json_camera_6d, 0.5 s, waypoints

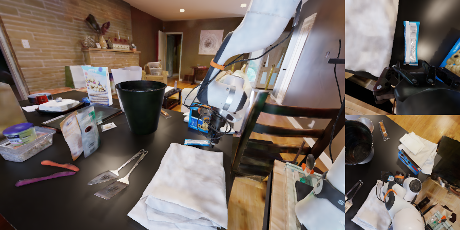R 194 145 716, -21 89 41, 7 -41 91, 81. Camera 430, 4 -91 -41
{"arm": {"position": [0.194, 0.145, 0.716], "rotation": [-0.975, -0.222, -0.021, 0.072, -0.406, 0.911], "gripper": 0.081}}

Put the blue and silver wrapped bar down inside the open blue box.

{"arm": {"position": [0.194, 0.149, 0.717], "rotation": [-0.975, -0.222, -0.023, 0.071, -0.405, 0.912], "gripper": 0.040}}
